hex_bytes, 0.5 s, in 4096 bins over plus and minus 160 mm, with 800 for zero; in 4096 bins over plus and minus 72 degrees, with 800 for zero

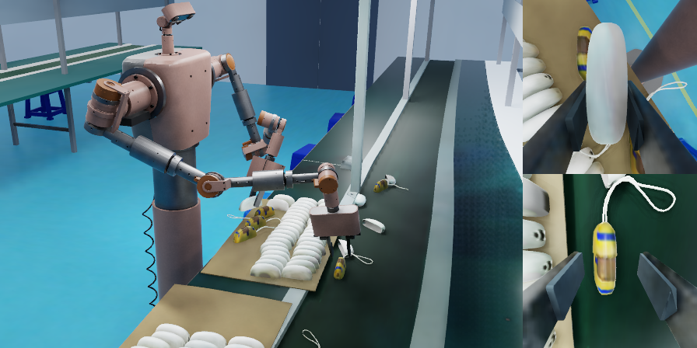R 249 832 1564, 20 97 13, 95 -17 -25, 47. L -27 775 1829, -35 88 -32, -65 2 76, 26. Camera 883, 0 34 94, 100 0 0

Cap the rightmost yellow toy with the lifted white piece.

8008008008008008006908277A58B1800800800FFF
